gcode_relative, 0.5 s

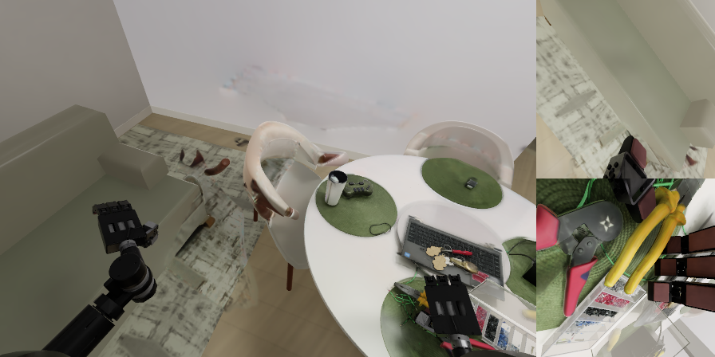R 420 -563 37, 66 36 -66, 55 -83 10, 34, tips -29 91 160, -22 141 168, -31 157 139, -37 162 102. L 607 486 139, 74 -19 -64, -19 -98 8, 122, tips -34 -91 164, 69 -223 214, 66 -250 188, 61 -267 155. Base. Camera 109 0 943, 71 -1 -71, 0 -100 1

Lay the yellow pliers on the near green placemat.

T1 G91 G1 X-7.5 Y-3.3 Z16.5 A0.4 B0.0 C0.4 S33.2
